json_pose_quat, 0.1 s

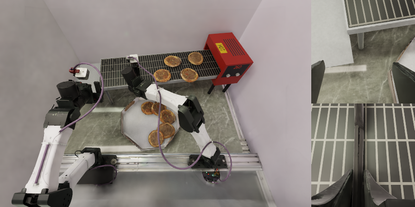R 465 117 225, 95 14 -29, 14 -99 0, 14. L 285 295 288, 90 -3 -44, -4 -100 0, 81. Camera -121 -3 856, 51 -1 -86, -1 -100 1
{"right": {"position": [0.465, 0.117, 0.225], "rotation": [0.043, -0.800, -0.056, -0.595], "gripper": 0.014}, "left": {"position": [0.285, 0.295, 0.288], "rotation": [0.011, 0.847, -0.014, 0.531], "gripper": 0.081}}

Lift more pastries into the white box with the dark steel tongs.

{"right": {"position": [0.465, 0.118, 0.229], "rotation": [0.046, -0.800, -0.055, -0.596], "gripper": 0.000}}
